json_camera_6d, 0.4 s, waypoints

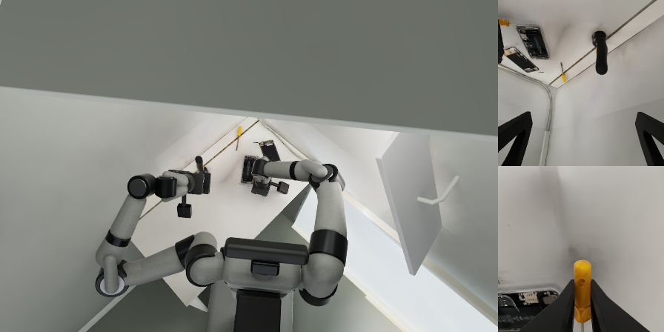R 57 101 1308, 5 39 92, -28 89 -36, 13. L -186 46 1022, 8 -7 99, -99 -9 7, 89. Camera 1245, 2 -47 -88
{"right": {"position": [0.057, 0.101, 1.308], "rotation": [0.959, 0.242, -0.149, -0.281, 0.890, -0.359], "gripper": 0.013}, "left": {"position": [-0.186, 0.046, 1.022], "rotation": [-0.080, 0.994, 0.081, -0.994, -0.086, 0.074], "gripper": 0.089}}

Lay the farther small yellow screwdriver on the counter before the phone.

{"right": {"position": [0.050, 0.121, 1.310], "rotation": [0.972, 0.201, -0.121, -0.233, 0.895, -0.381], "gripper": 0.000}, "left": {"position": [-0.186, 0.046, 1.022], "rotation": [-0.080, 0.994, 0.081, -0.994, -0.086, 0.074], "gripper": 0.089}}
